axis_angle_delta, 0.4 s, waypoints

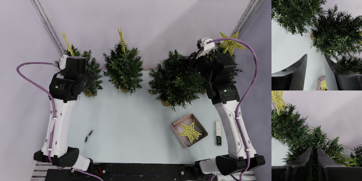R 428 -174 469, 87 49 -7, 49 -87 0, 10. L 367 257 404, 79 16 -60, 54 -65 54, 37. Camera -82 33 980, 55 2 -84, 2 -100 -1

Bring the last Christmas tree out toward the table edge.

right position: -4.8 3.9 -1.2; rotation: -0.05 0.08 1.00 12.3; gripper: 0.0
left position: 1.1 -0.2 0.5; rotation: -0.22 -0.75 -0.62 3.3; gripper: 3.7
